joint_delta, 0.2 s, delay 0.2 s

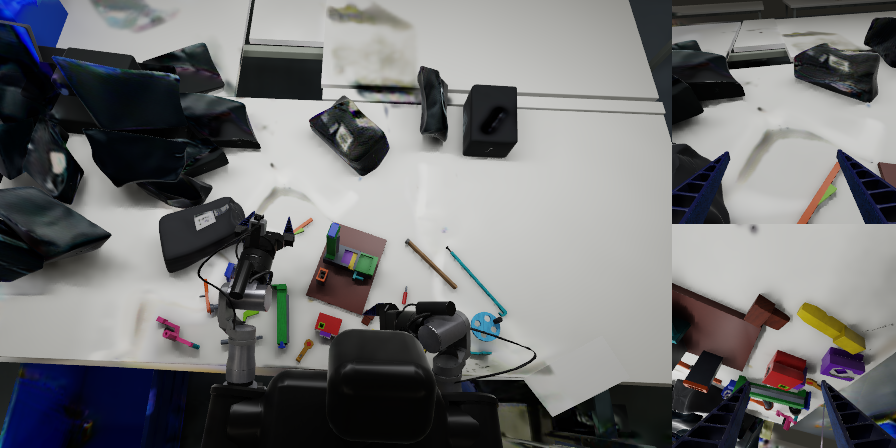R joints 1 -7 4 -136 -42 105 15, 237 -56 77, 15 53 -83, -97 -8 -23, 67. L joints -8 9 7 -114 17 42 99, 533 238 160, 95 -11 -29, -12 -99 -2, 103. Camera 55 48 1298, 38 0 -93, 4 -100 2

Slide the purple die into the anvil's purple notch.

R569485574462524512638499
